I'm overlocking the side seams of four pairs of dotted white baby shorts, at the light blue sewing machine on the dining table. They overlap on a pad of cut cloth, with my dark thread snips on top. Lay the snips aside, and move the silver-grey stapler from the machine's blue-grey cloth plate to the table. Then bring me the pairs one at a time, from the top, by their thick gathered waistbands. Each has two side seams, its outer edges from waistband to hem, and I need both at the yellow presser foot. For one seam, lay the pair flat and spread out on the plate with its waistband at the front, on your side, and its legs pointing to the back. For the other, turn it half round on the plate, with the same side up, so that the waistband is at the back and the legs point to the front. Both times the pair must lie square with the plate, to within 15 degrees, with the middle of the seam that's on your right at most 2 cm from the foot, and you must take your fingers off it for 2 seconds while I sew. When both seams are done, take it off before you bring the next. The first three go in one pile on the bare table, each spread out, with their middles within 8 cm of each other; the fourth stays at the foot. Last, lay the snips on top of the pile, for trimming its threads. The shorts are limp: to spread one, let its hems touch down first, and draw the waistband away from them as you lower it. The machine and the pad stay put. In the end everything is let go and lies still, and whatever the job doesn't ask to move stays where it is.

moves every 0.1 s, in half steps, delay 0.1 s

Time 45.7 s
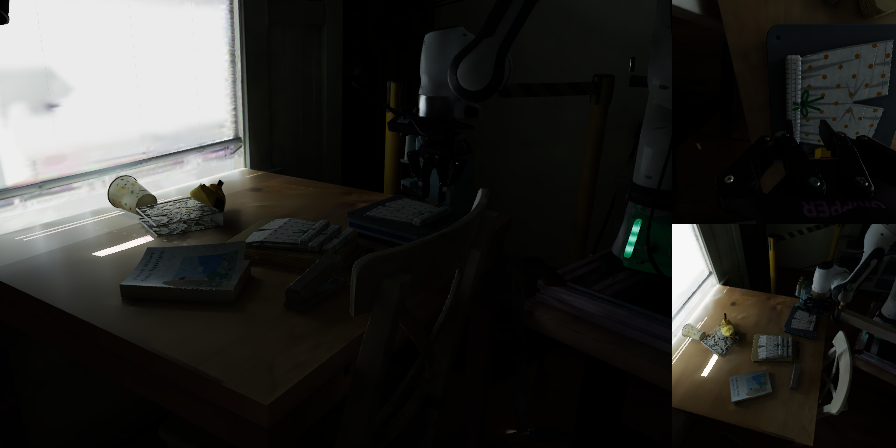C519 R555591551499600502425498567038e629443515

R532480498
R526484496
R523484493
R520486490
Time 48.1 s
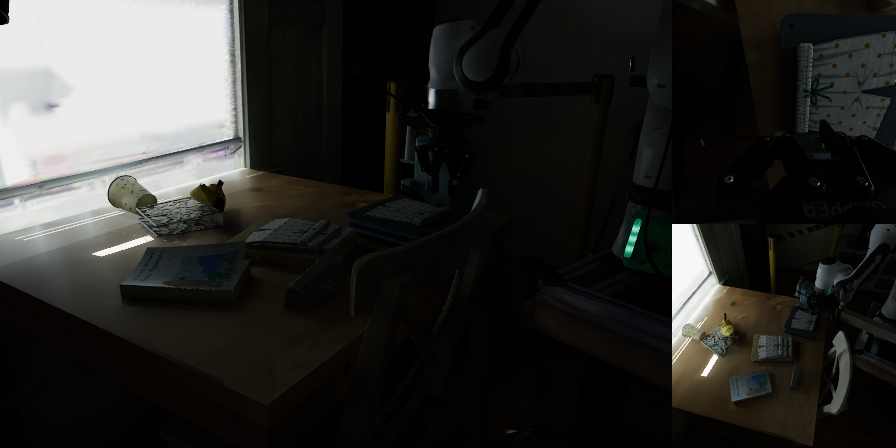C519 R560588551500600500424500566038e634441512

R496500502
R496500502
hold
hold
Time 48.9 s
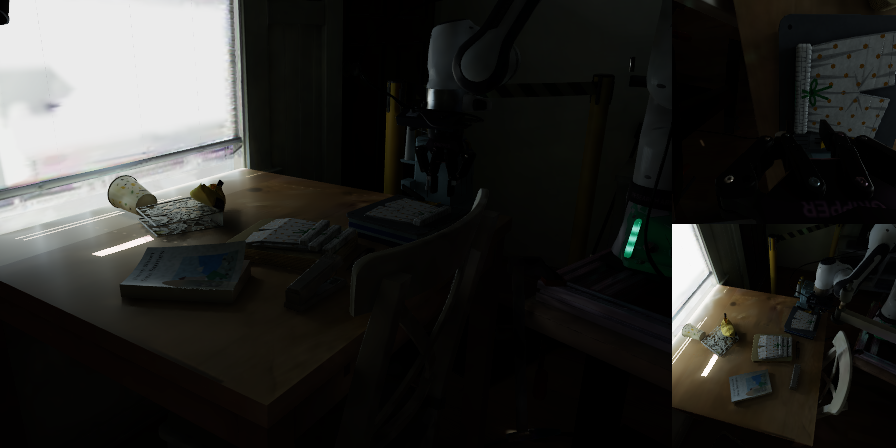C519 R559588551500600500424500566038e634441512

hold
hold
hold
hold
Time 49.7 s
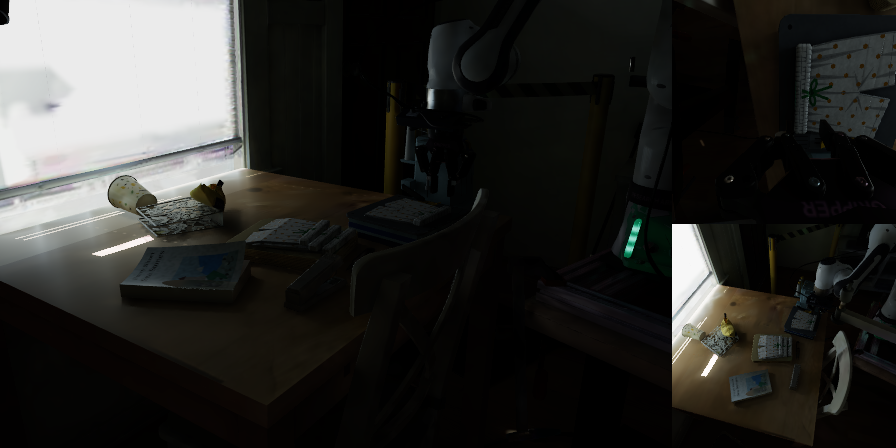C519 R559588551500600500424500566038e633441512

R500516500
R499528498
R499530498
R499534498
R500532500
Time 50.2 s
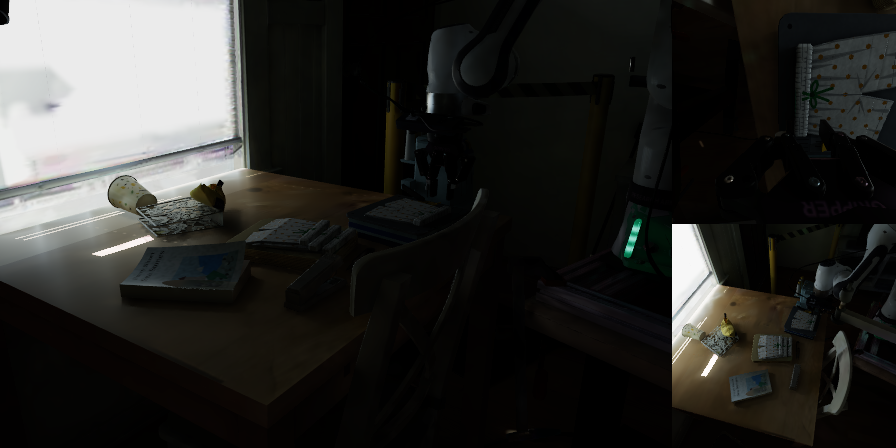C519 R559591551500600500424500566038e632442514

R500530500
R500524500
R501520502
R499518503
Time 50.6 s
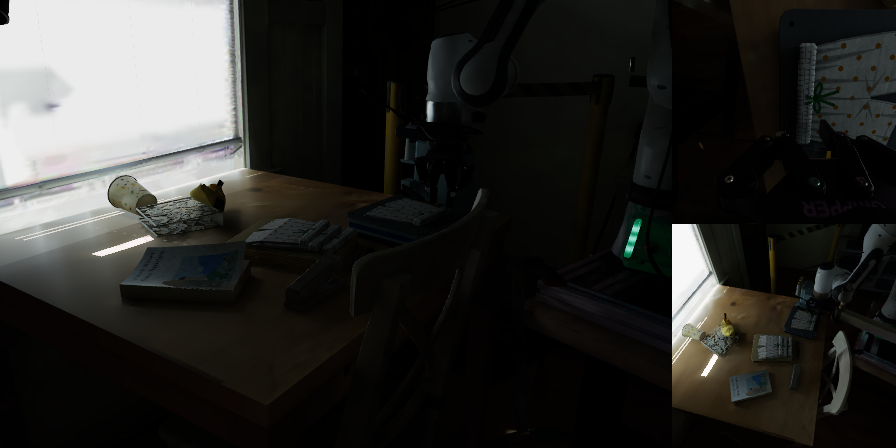C519 R559595550500600499425501566038e628443516

R500518504
R500520504
R500516504
R500510504
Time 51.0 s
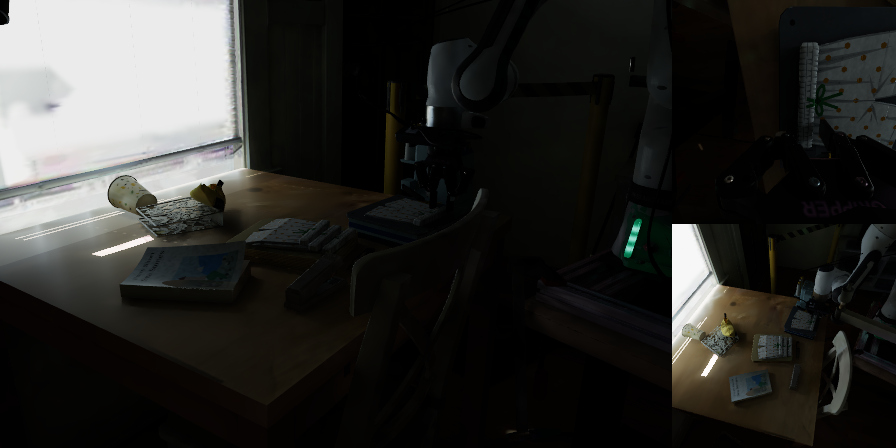C519 R559597550500600499425501566038e627444517

R500506504
R499502507
R499500507
R499500507
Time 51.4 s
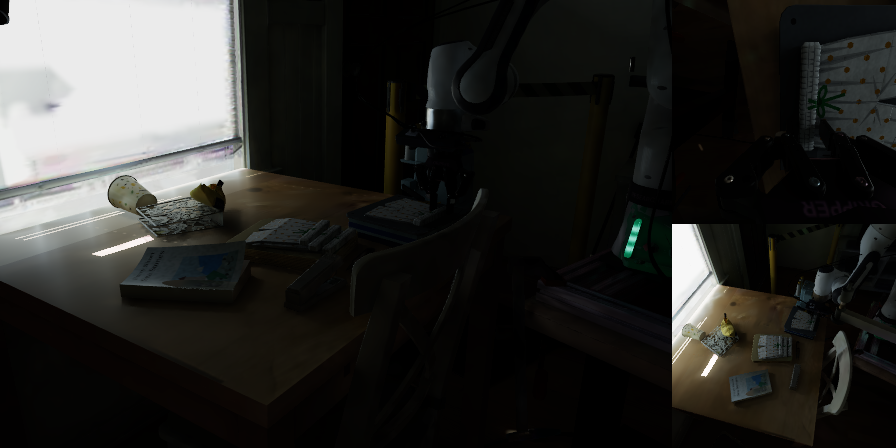C519 R559598550500600499425501566038e626444517

R500502506
R502502504
hold
hold
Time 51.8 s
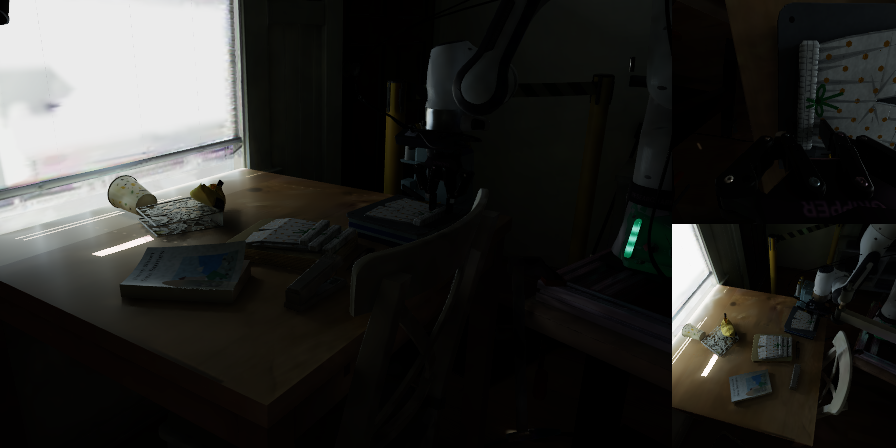C519 R559598551500600500425500566038e626444518

hold
hold
hold
R500500500500498500462
R500500500500498500462
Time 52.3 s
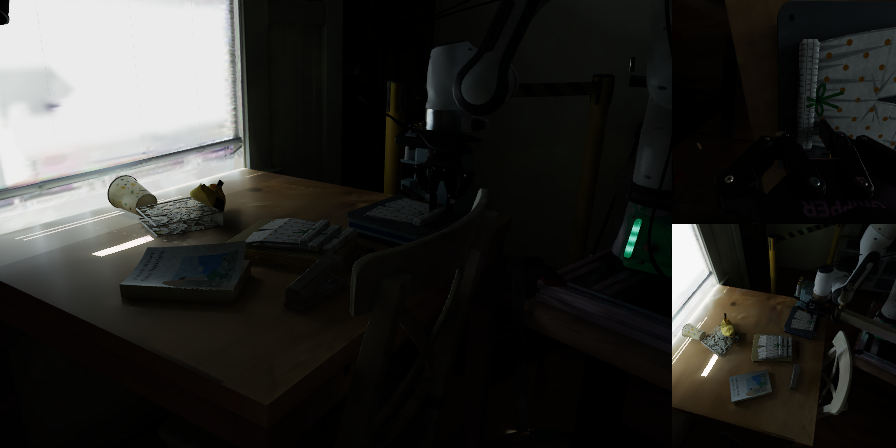C519 R559598551500600500425500566036e626445518

R500500500500498500466
R500500500500498500476
R500500500500498500482
R500500500500498500482
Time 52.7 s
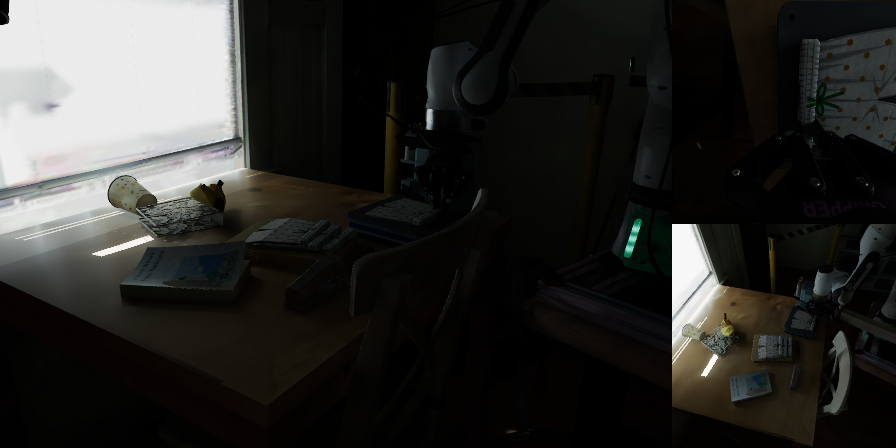C519 R559598551500600500424500565019e626445518

R500500500500498500482
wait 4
R492480492
R486460486
R479430465500490500490
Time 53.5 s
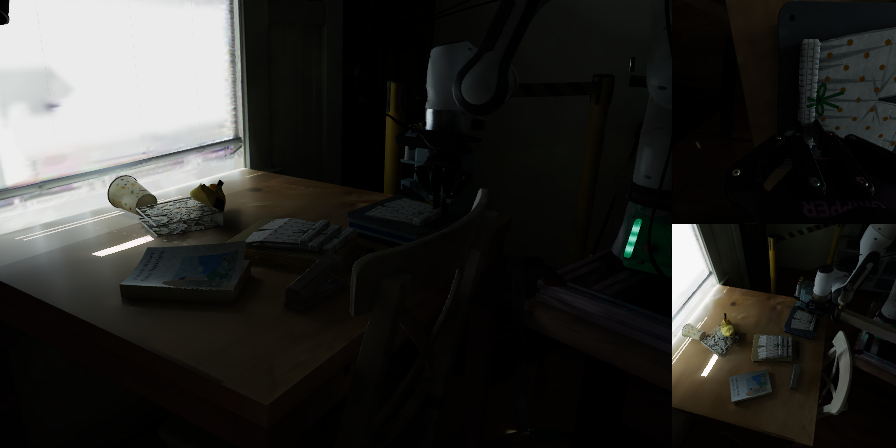C519 R559598551500600500424500565019e626444517

R476402443499482498490
R478382420499470498490
R480372406499464498490
R486372400497460499490
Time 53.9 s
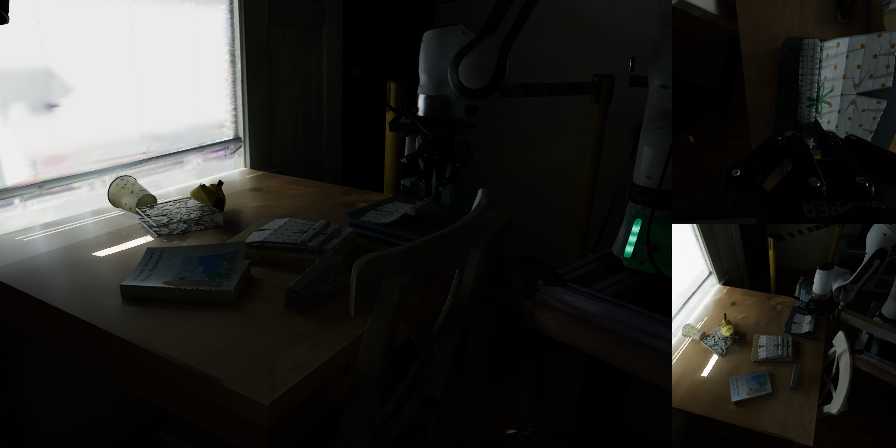C519 R553588545499600501417499556019e631442512

R490376398497458499490
R493386405497460499490
R495394411497462497490
R504426438497450497490
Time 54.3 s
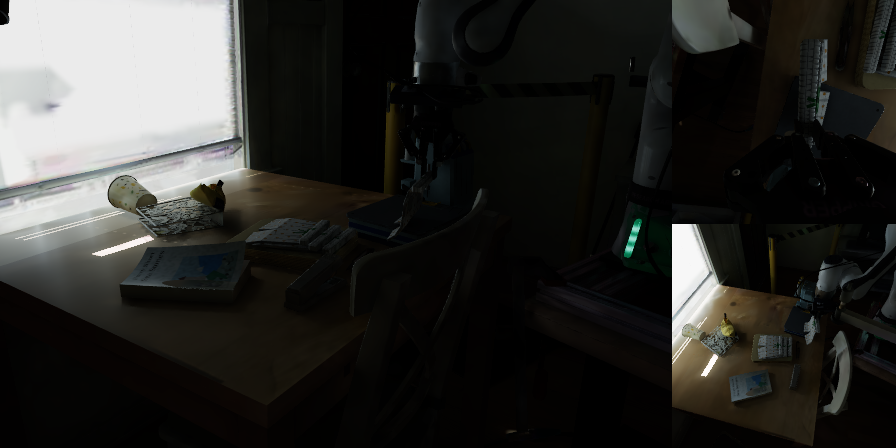C519 R548572532499600502407498537019e642439503

R510454461497436497490
R516476480496410495490
R517488489496390495490
R516492491496376495490
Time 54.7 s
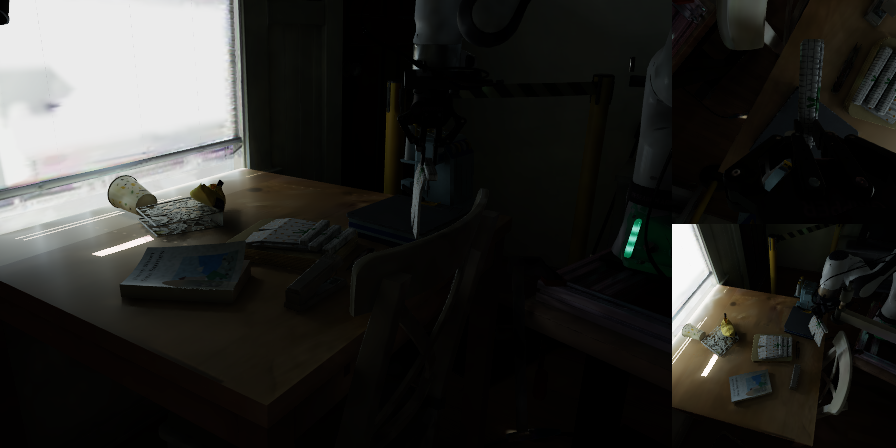C519 R547565526498600502400498501019e647439501

R516492491498368494490
R516492491498364494490
R516492491500362494490
R515492494500362496490
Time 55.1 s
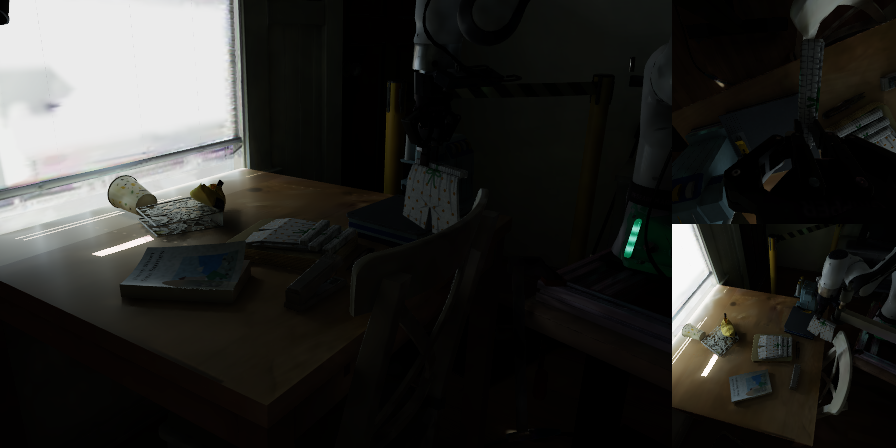C519 R547565526498600500421499438019e648439502

R515492494500362496490
R515492494500362496490
R516492496500362496490
R516492496500362496490
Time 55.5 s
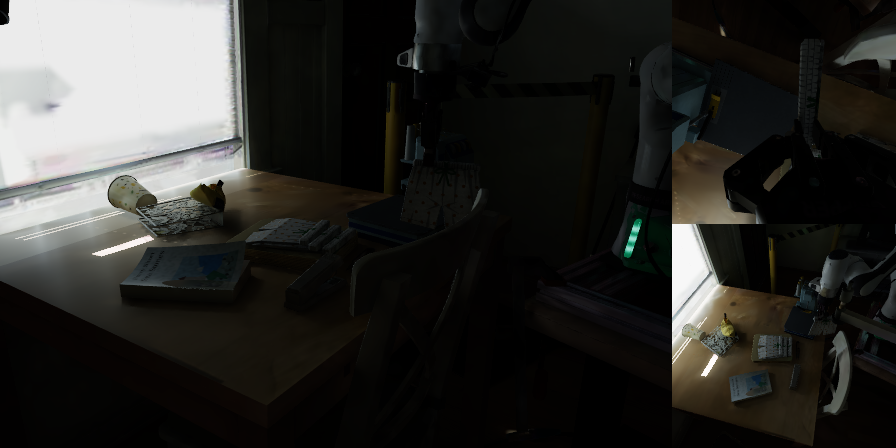C519 R547565526498600500481500402019e648439504

R514492496500362496490
R513492495500378496490
R513492495500394496490
R496500517500426496490
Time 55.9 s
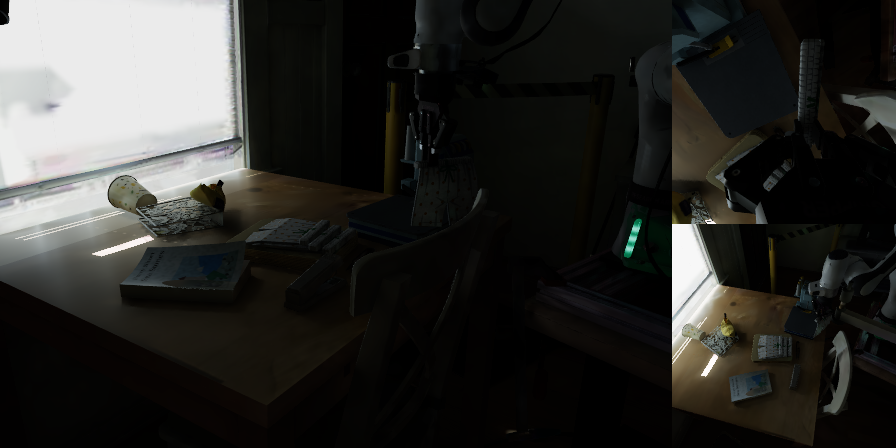C519 R547565526499600500546501411019e648439505

R481506538500452496490
R462514559498468496490
R448522572498476496490
R451522559499484498490
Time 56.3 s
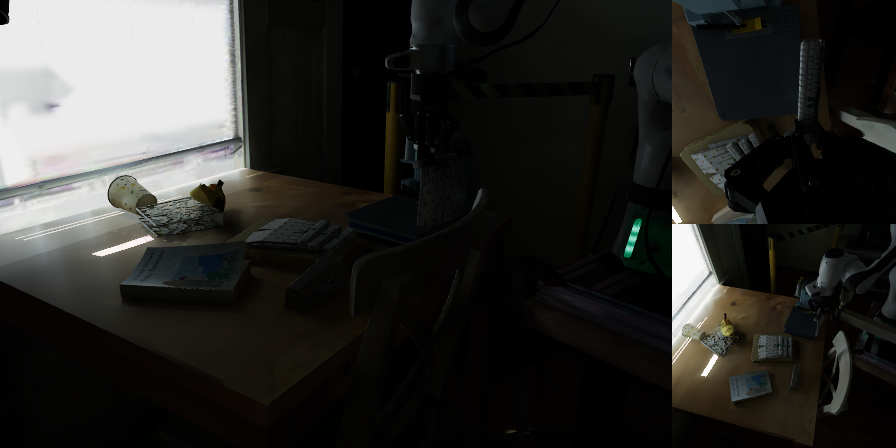C519 R545566531499600500568501427019e645439507

R446530557499488498490
R443534556499488498490
R449528545498492501490
R449542545498494501490
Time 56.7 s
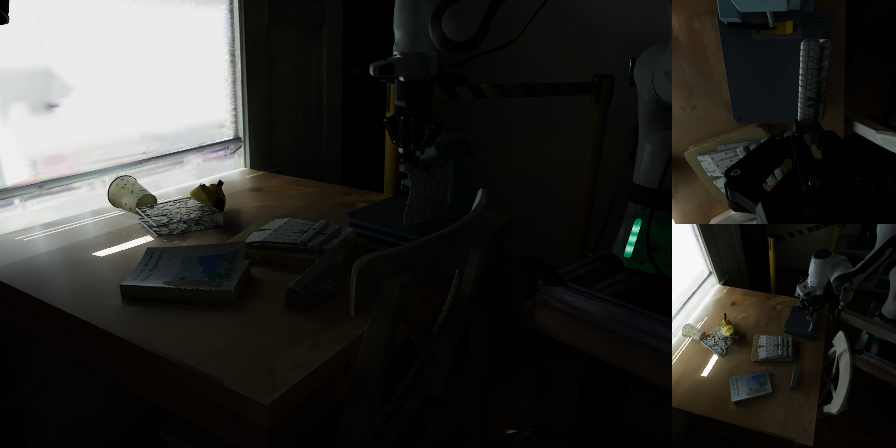C519 R539570540501600501574500433019e635441509

R449554545
R450558542
R449568543
R447574544
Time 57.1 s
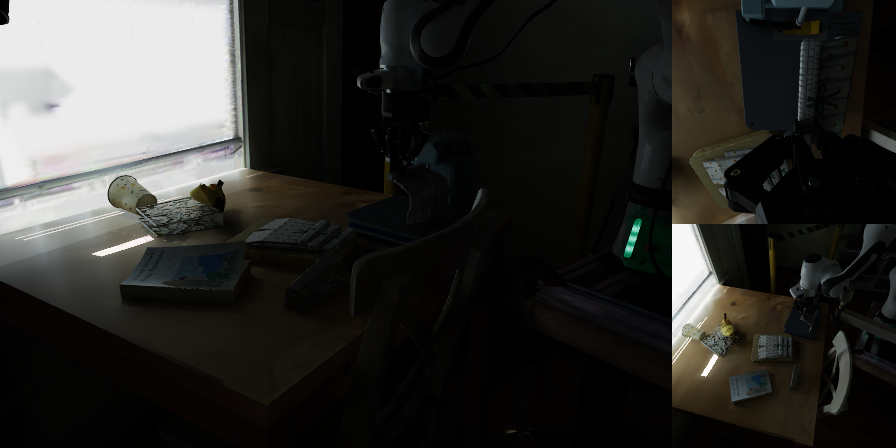C519 R534577547501600502576501435019e624444511

R450570540
R454566534e428542534
R458558528e440538534
R462548522494502502490
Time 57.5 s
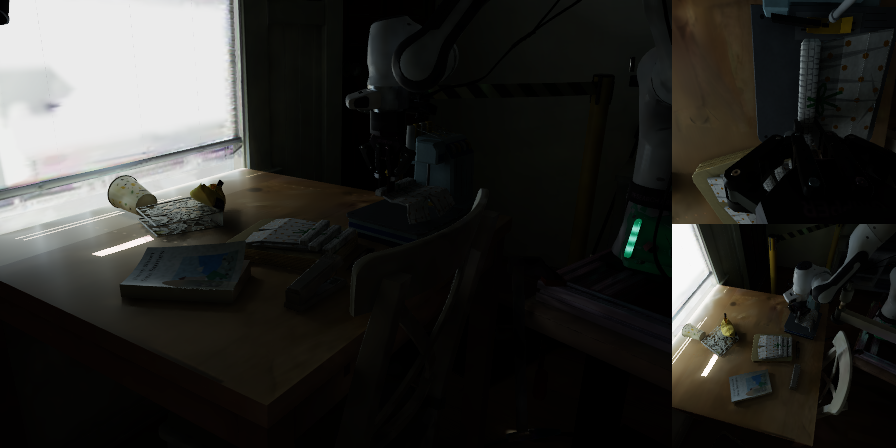C519 R528587553501600502576500435019e613449514

R469534515
R475524513
R477518507495502504490
R481516506495502504490
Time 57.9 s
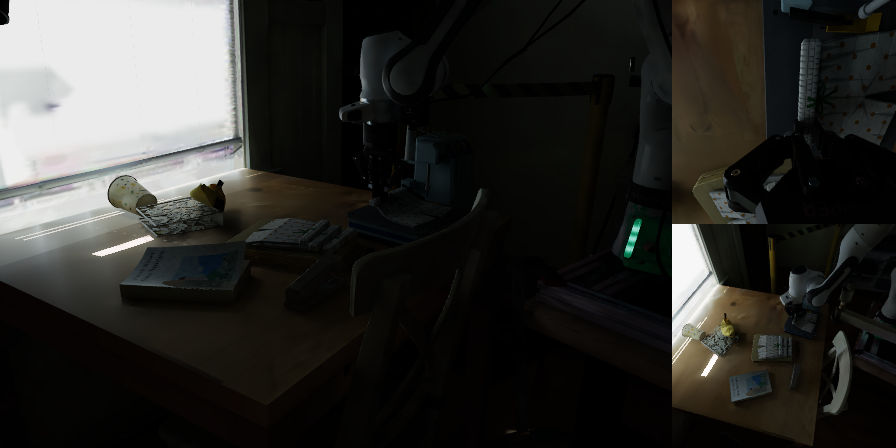C519 R526593557502600502576500435019e608453517

R482514503495502504490
R485512506495502504490
R487510510495502504490
R490508513495502504490
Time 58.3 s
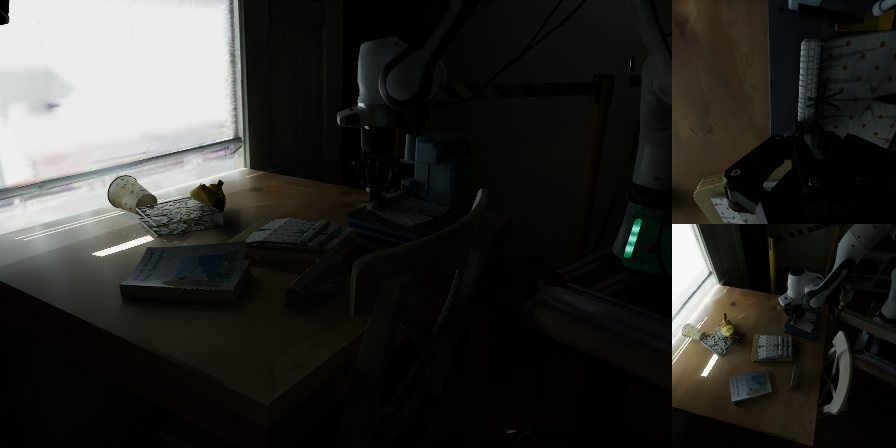C519 R525596558502600502576500435019e606455518

R490504513
R492502512
R491498510
R493498509
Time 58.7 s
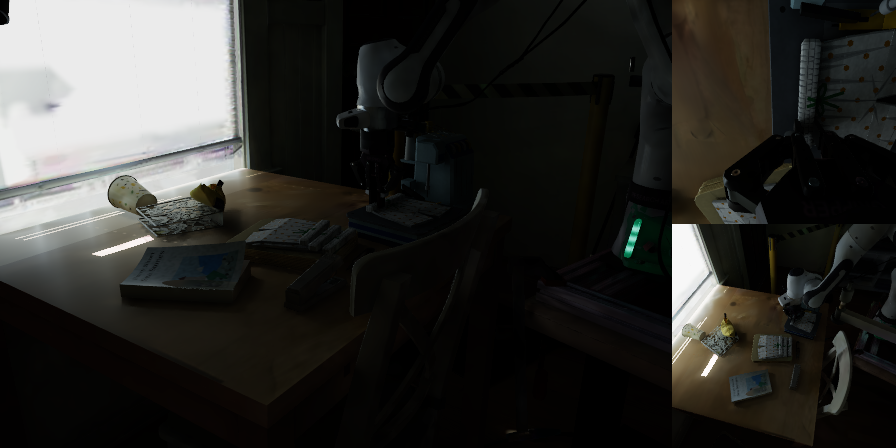C519 R524597559502600501575499434019e605456519

R492496508
R494496507
R494498507
R498498505
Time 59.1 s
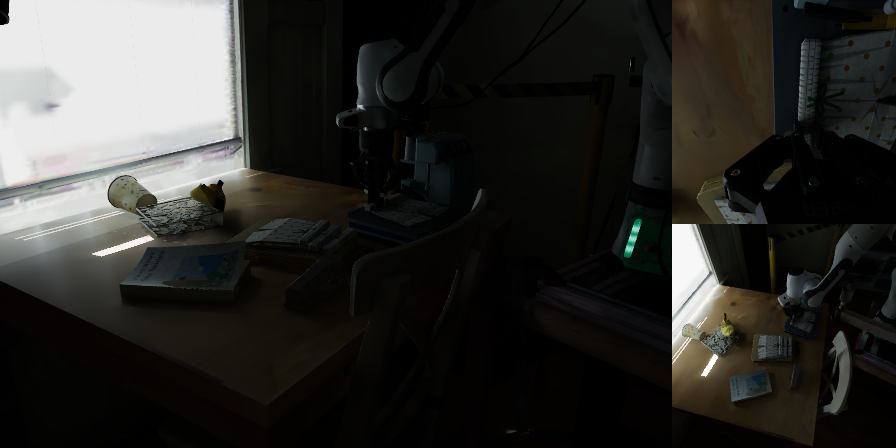C519 R524597559501600500575500434019e605456520

hold
hold
hold
hold
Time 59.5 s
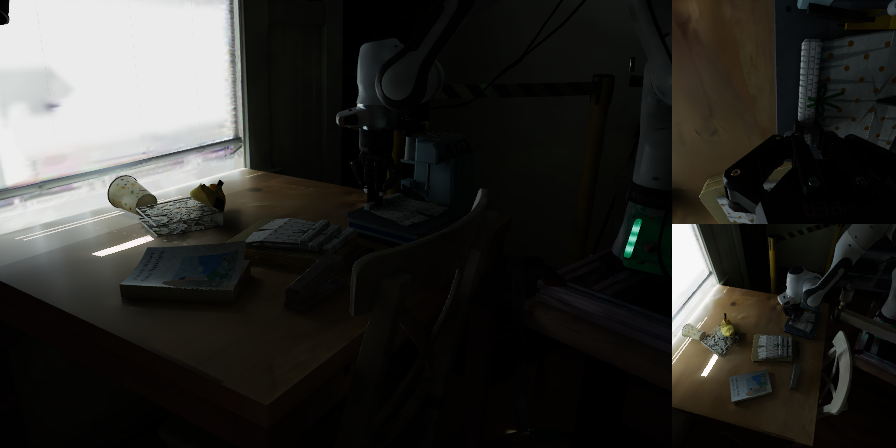C519 R523597560500600500575500434019e605456520

R500500500500500500520
R500500500500500500520
R500500500500500500519
R500498496500502500511
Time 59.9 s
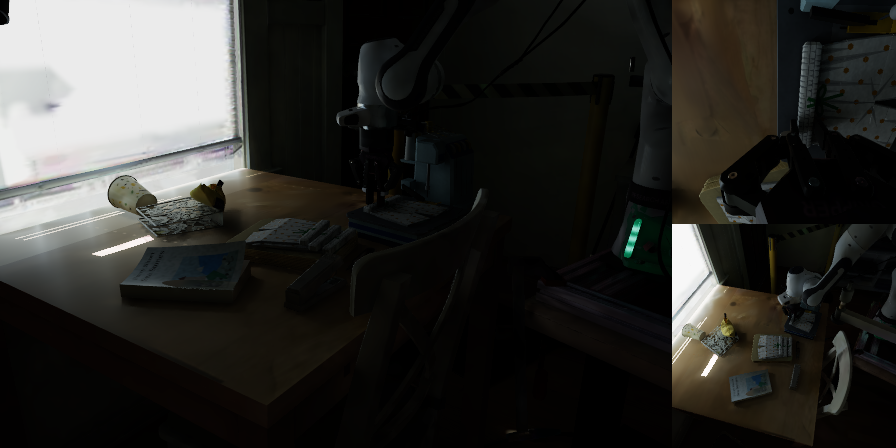C519 R524597560500600500576500435032e605456520

R498482490
R497466488
R499450487
R502436484
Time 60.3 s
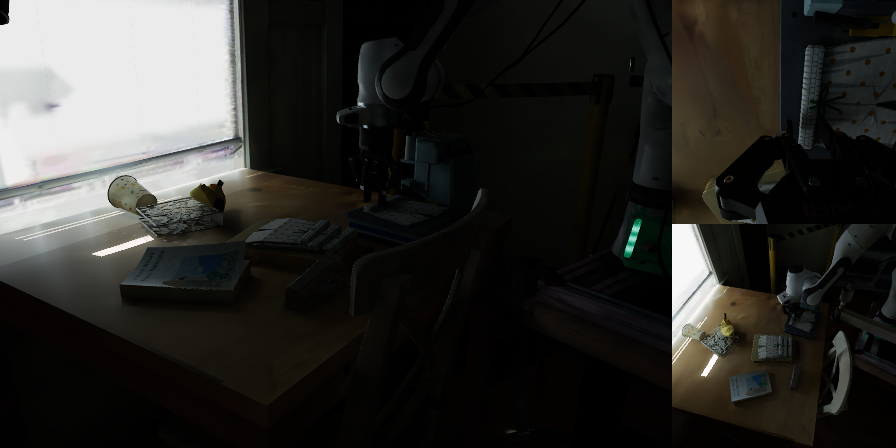C519 R523596561499600500576501435038e605456520

R509444481
R514456481
R516472482500502494500
R518482482500502494500
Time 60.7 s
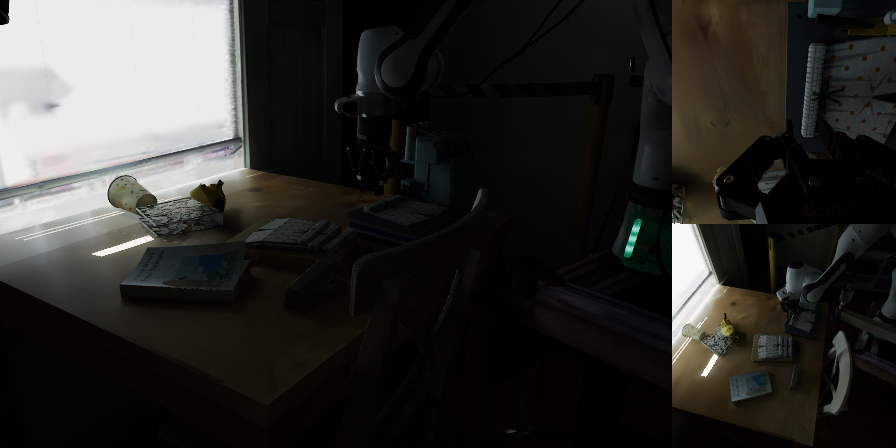C519 R521590561497600500576502435038e608454520

R518486482500502494500
R519488483500502494500
R516486487500502494500
R513488490
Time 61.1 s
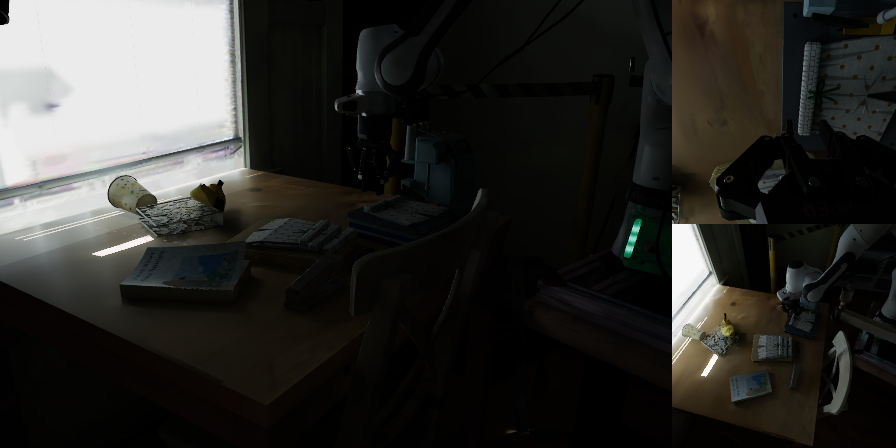C519 R522590560499600500576501435038e608453519

R509492496
R506496498
hold
hold
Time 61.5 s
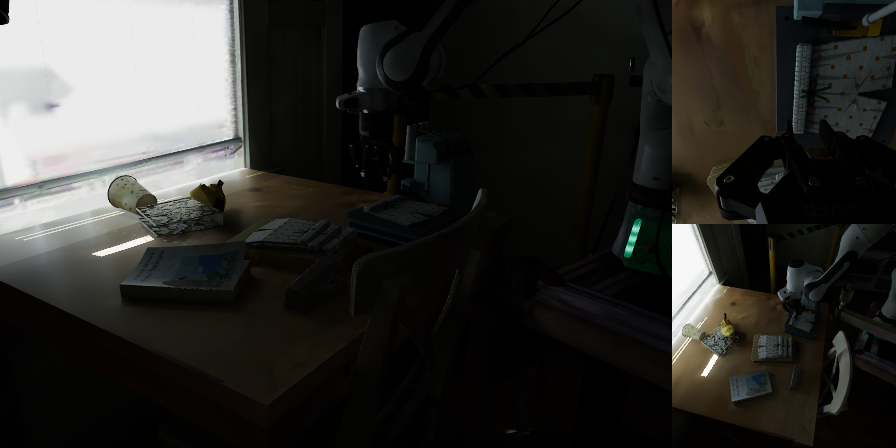C519 R524588559500600500576500435038e610452518

hold
R496502502
R496502502
R496502502
R496502502
R496502502
R496502502
R496502502
R496502502
R496502502
R496502502
R496502502
R496502502
R496502502
R496502502
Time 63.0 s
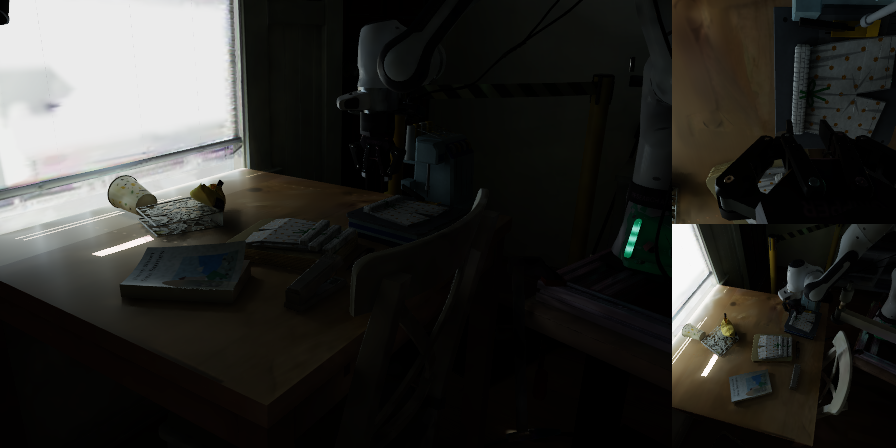C519 R524588559501600500576499434038e610452518

R496502502
R496502502
R498504501
hold
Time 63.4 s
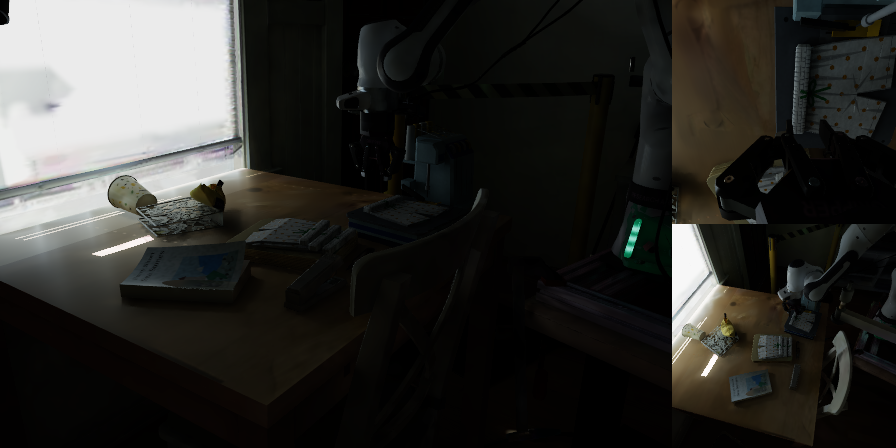C519 R524588559501600500576500435038e610452518

hold
hold
hold
hold
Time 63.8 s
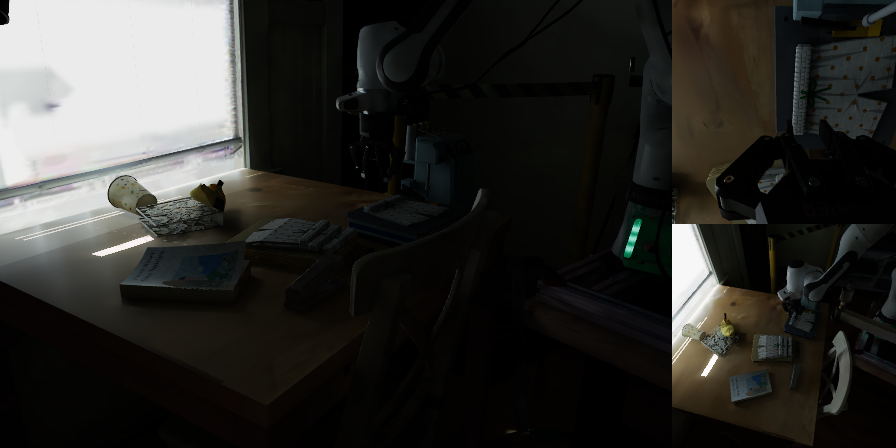C519 R524588559501600500576499435038e609452518

hold
hold
R499514503501502502500
R497526503
R499528503
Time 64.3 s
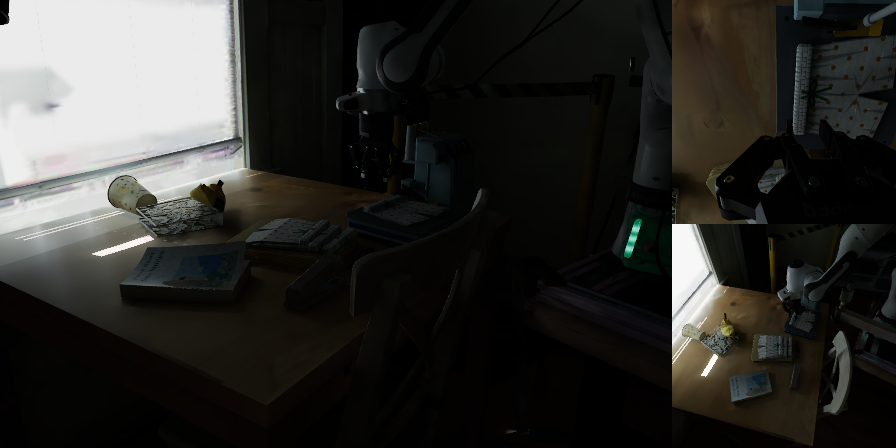C519 R524589559501600500576500435038e609453518

R499532503500504500500
R499530503
R499528503
R497522503
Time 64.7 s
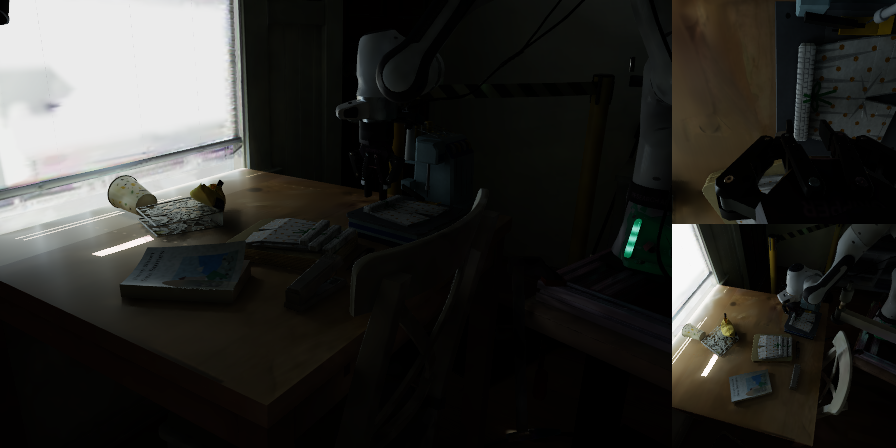C519 R524593560501600500576500435038e607454519

R496518502498506501500
R496516502499506503500
R496516502499506503500
R496520502499506503500
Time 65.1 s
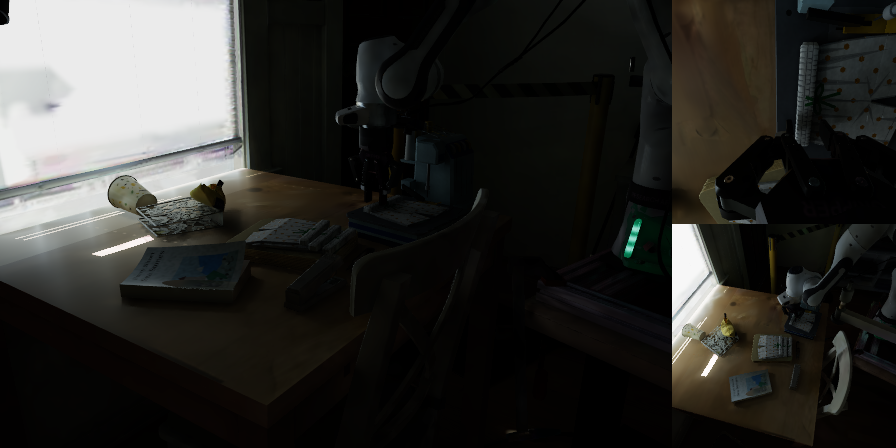C519 R524596560501600501576500434038e605456520

R498516501498506501500
R497510499498506501500
R497504499496506502500
hold
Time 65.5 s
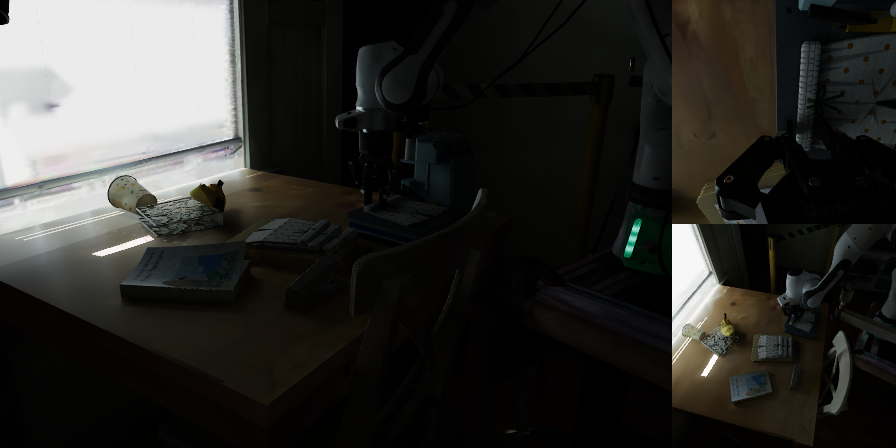C519 R524598560501600501575500434038e604457520

hold
hold
hold
hold
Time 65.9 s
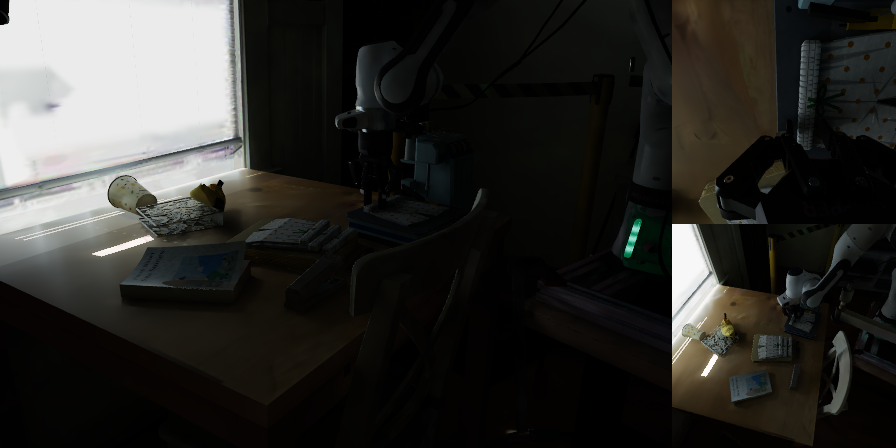C519 R523598560501600500574500433038e604457520

hold
hold
hold
hold
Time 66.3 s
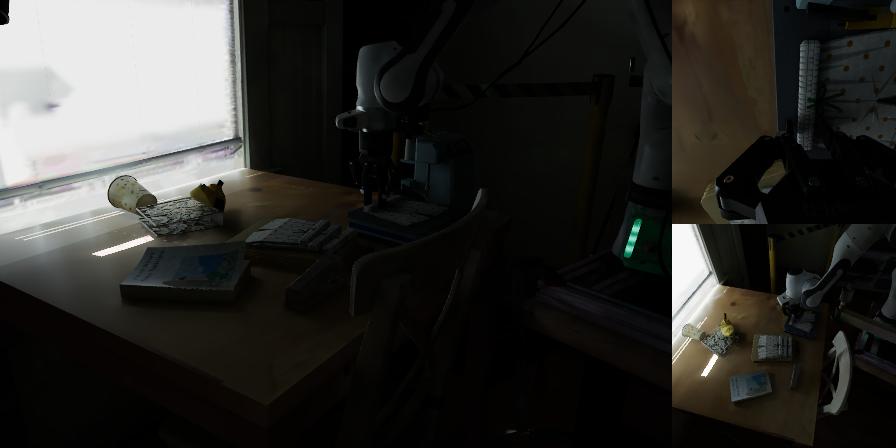C519 R523598560500600499573499432038e604457520

hold
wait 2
R501500502502498499462
R501500502502498499462
R501500502502498499466
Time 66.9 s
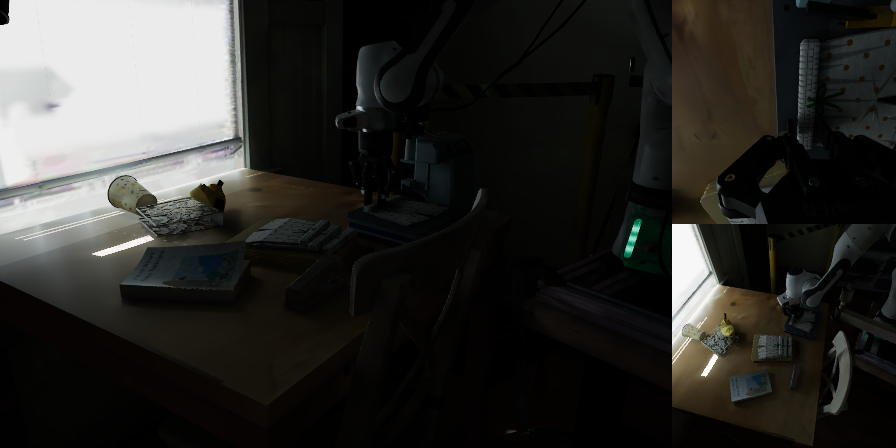C519 R523598560500600499574499432030e604457520

R501500502502498499476
R501500502502498499482
R501500502502498499482
R501500502502498499482
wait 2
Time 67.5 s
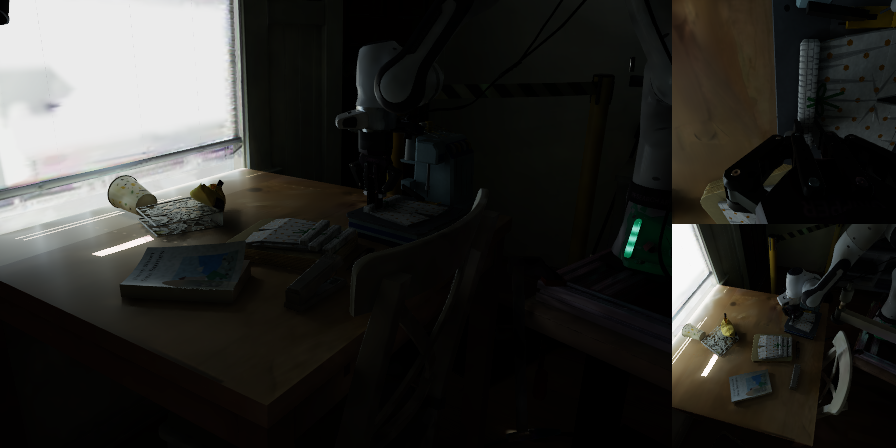C519 R523598560501600499574499432019e604457520

hold
hold
R498476490500502500490
R496450480
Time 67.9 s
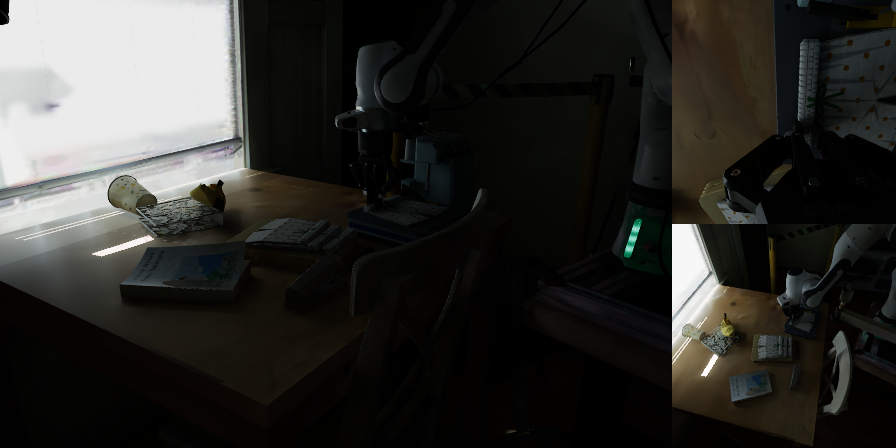C519 R523598560501600500574499433019e604456520

R495408463500514500490
R500368448500524500490
R507338439497536499490
R516370450497528497490
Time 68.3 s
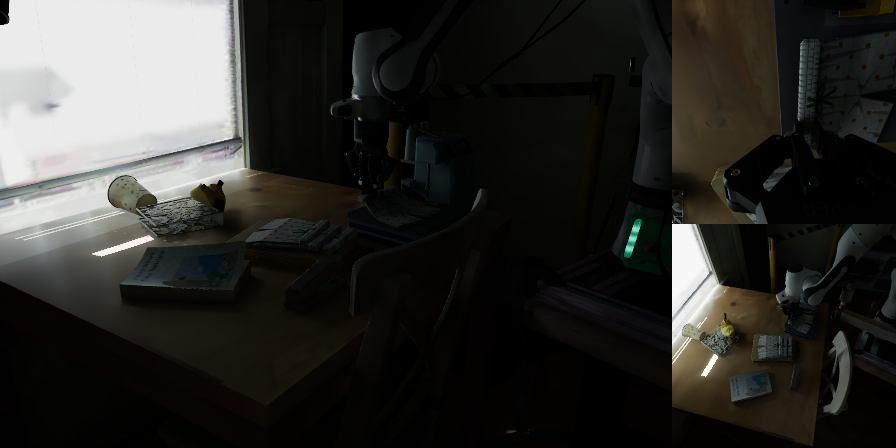C519 R520589556499600501570502429019e607453517

R523368451497532497490
R510384466496540495490
R493388473498550494490
R464412491498554494490
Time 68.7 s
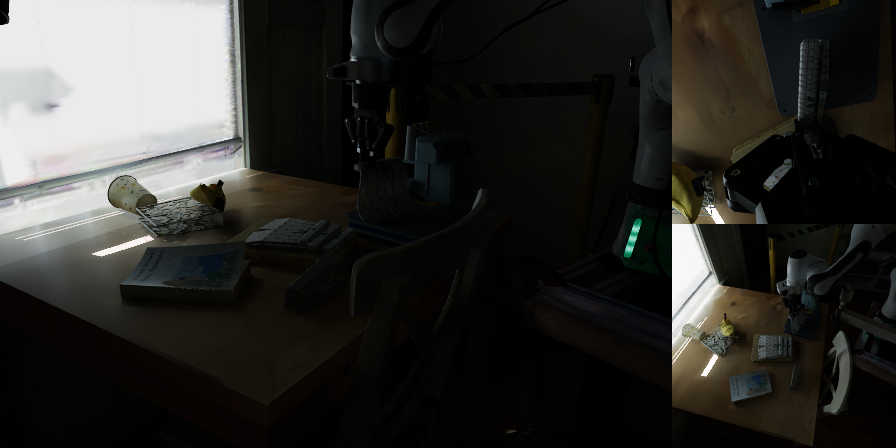C519 R518570551498600501558502418019e616447513

R443436509498554496490
R452466514498544494490
R441490525498542494490
R432506530495542493490
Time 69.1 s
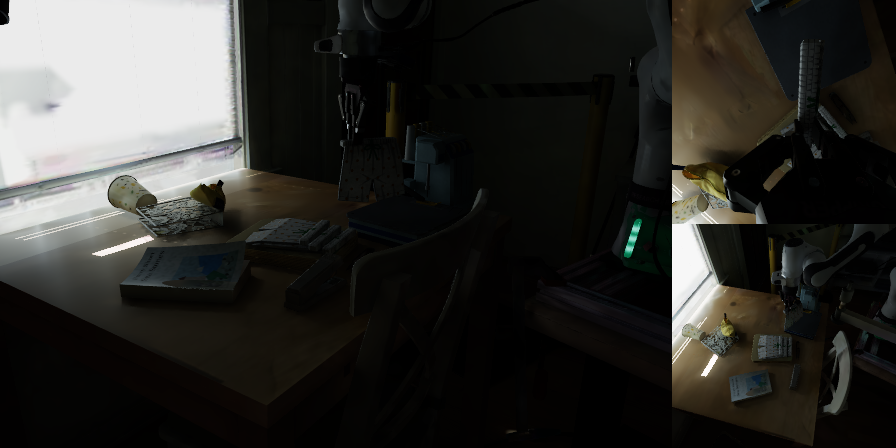C519 R511559552497600502537503407019e616448513

R427510528495540493490
R419510529493540494490
R413508530493542494490
R418506526494540496490
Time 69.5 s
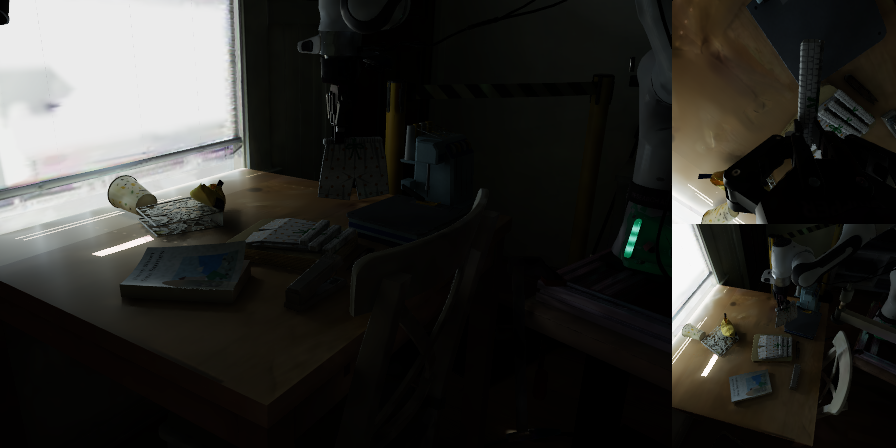C519 R501560558498600503519503402019e607453515

R414506527494542496490
R410506529492544497490
R416506526492540497490e426580531
R419514534492546497490
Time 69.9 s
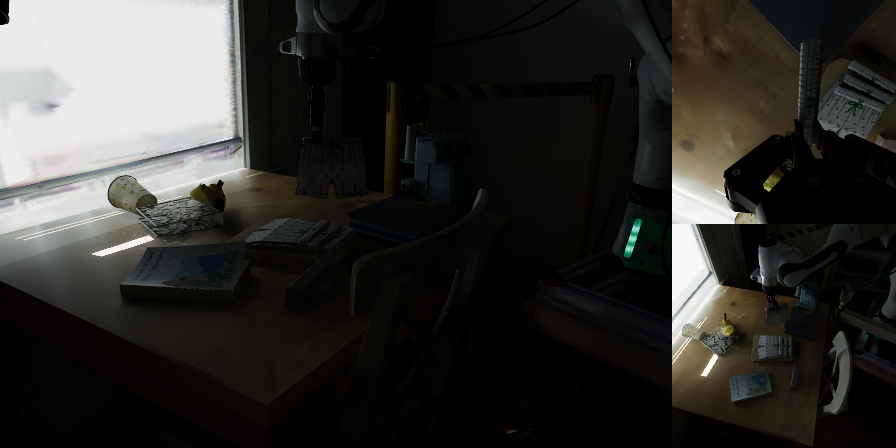C519 R489561563498600503500503400019e597461517

R422522541492552497490
R445540551490556498490
R466556558490558498490
R497566560490554498490
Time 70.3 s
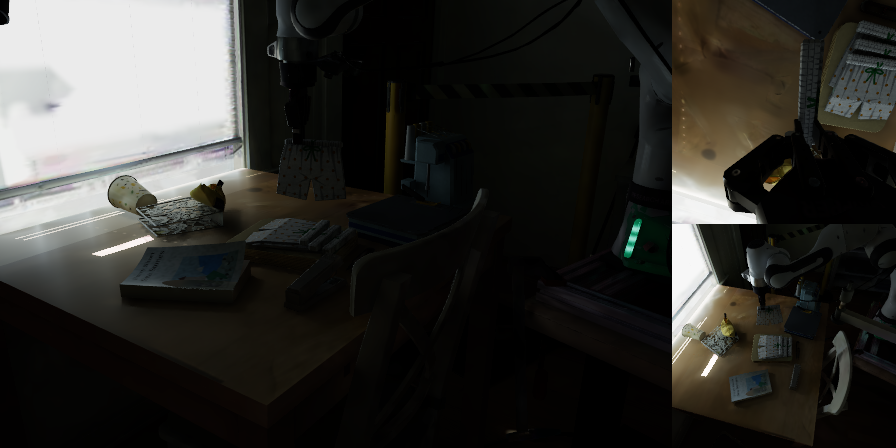C519 R480564571499600504476503403019e589471521

R519568557490550498490
R526558548491542499490
R533546549492534501490
R537538552494528502490
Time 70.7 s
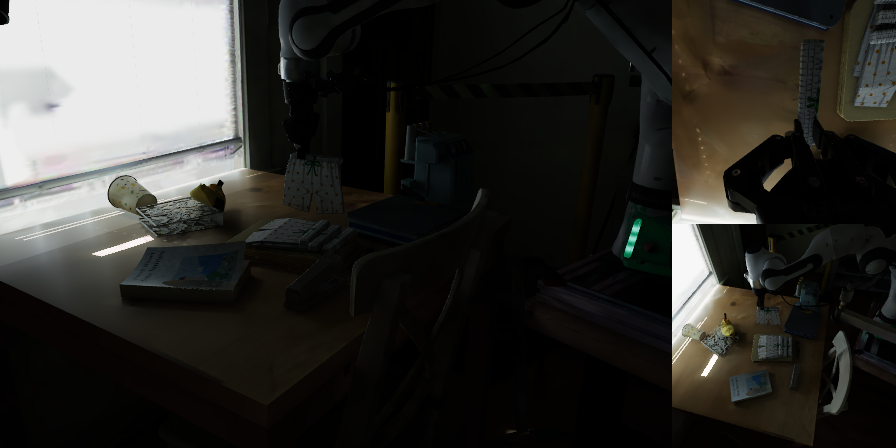C519 R483574581501600503455503411019e586478525

R536528544494520502490
R541526546493516503490
R547526550493514503490
R541522541493510503490
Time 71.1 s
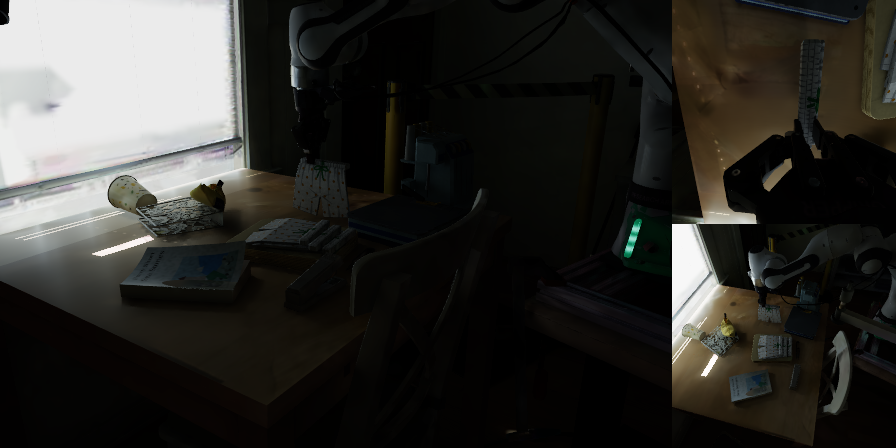C519 R488579591502600503448504415019e586479528

R544532544493508503490
R543540545493504505490
R540544540493504505490
R538556538493502503490
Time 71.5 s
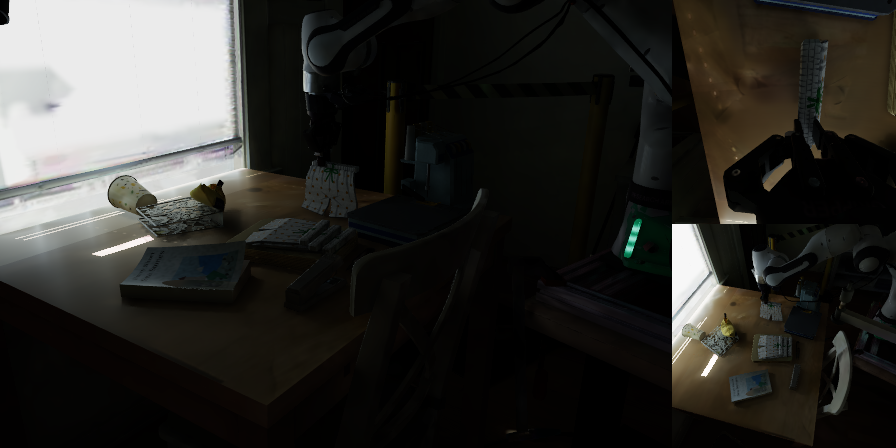C519 R495583600502600503444504417019e587480532

R536566535493502503490
R534572534493500503490
R532578534493500505490
R528576532493500505490
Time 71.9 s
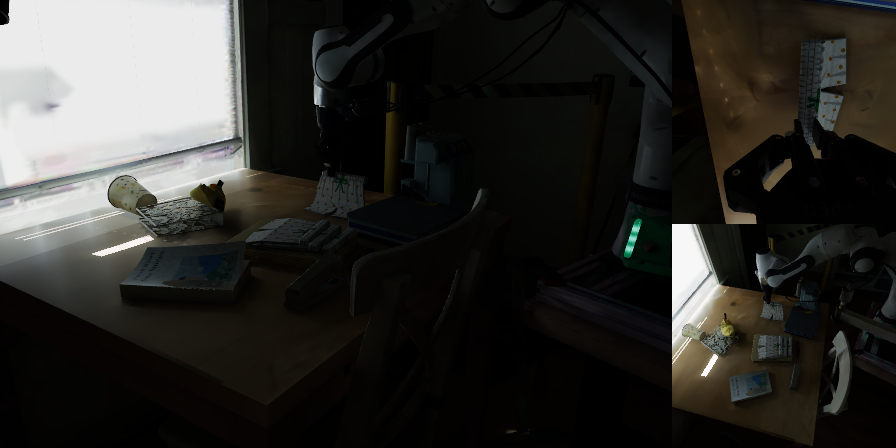C519 R501592607502600503444504417019e587483535

R524568527493500505490
R514546514493500505490e505520528
R509538507493502505490e506516526
R503530503493500505490
